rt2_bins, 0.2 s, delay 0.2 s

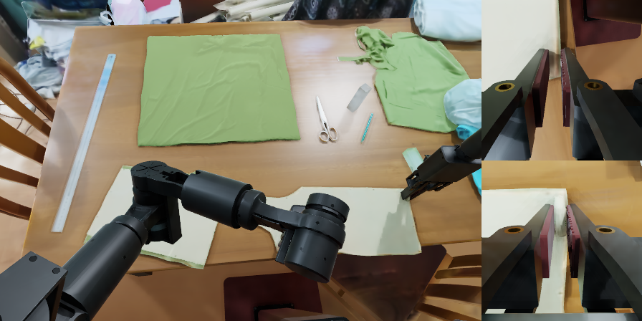R 302 -307 19, -6 1 -100, -10 -100 0, 10. L 179 70 18, 0 0 -100, -99 13 0, 10. Camera 74 215 755, 44 -7 -90, -7 -100 4

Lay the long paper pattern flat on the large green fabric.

0 128 128 128 128 128 129 254 128 128 128 128 129 128 255
